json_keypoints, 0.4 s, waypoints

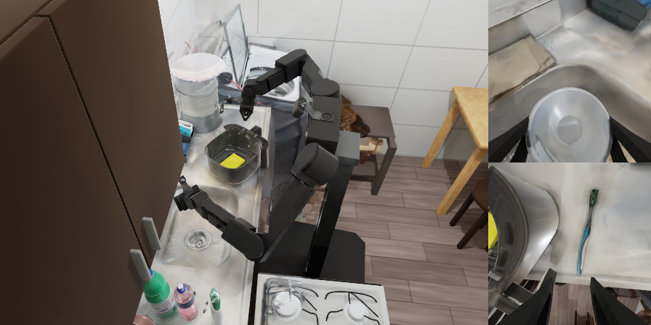R 488 -292 290, 8 9 -99, 16 -98 -8, 39. L 655 201 193, 64 -46 -62, -59 -81 -1, 74. Base. Camera 156 1113 1470, 16 -67 -73, -97 -24 0
{"right": {"points": [478.6, -303.1, 409.0, 483.6, -262.8, 292.3, 492.8, -321.3, 287.6]}, "left": {"points": [578.0, 257.0, 266.8, 626.8, 163.7, 192.6, 682.3, 239.1, 193.4]}, "base": [0.0, 0.0, 0.000]}

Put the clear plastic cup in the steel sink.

{"right": {"points": [483.6, -308.4, 370.8, 486.9, -274.7, 251.8, 490.4, -334.3, 250.1]}, "left": {"points": [579.4, 258.4, 225.3, 640.6, 182.7, 150.3, 671.6, 225.6, 150.9]}}
